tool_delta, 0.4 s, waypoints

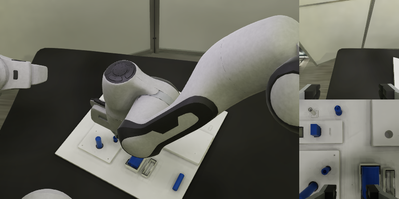R -63 874 540, 0 100 2, 87 1 -49, 37. L -359 746 678, 7 71 70, 100 0 -9, 75. Camera 955, 0 79 61, 100 0 0

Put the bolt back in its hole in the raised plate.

R510454516499498500497 L500500500500500500502
